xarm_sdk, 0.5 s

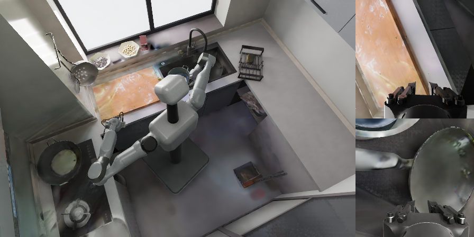R 303 -722 -40, 1 -56 -83, 30 -79 54, 29. L 419 240 212, 48 -21 -85, -58 65 -49, 29. Camera -395 335 1776, 28 -27 -92, -69 -72 0
right.set_servo_cartesian([303.3, -722.3, -39.7, 146.9, 9.4, 14.6])
right.set_gripper_position(277)
left.set_servo_cartesian([418.8, 239.9, 212.3, -150.3, 11.1, -132.3])
left.set_gripper_position(279)

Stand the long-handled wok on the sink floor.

right.set_servo_cartesian([291.2, -686.6, 48.0, 136.0, 4.9, -1.5])
right.set_gripper_position(286)
left.set_servo_cartesian([418.7, 240.0, 212.3, -150.3, 11.0, -132.2])
left.set_gripper_position(288)
